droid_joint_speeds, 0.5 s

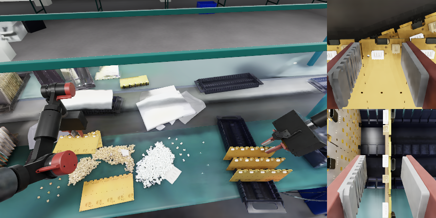R joints 140 -48 -99 -68 72 118 -82, 447 -416 129, 0 50 -86, 100 0 0, 28. L joints -133 -100 76 -65 19 102 5, 577 442 37, 6 3 -100, 6 -100 -3, 32. Torso joints 540. Base. Head 0 45. Camera 108 2 685, 71 0 -70, 0 -100 0

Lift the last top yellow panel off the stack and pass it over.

[0.04, 0.01, 0.01, -0.01, 0.01, 0.05, 0.02, 0.61, 0.00, 0.00, 0.00, 0.01, 0.00, -0.02, 0.00, 0.54, 0.000, 0.000, 0.000, 0.000, 0.00, 0.00]
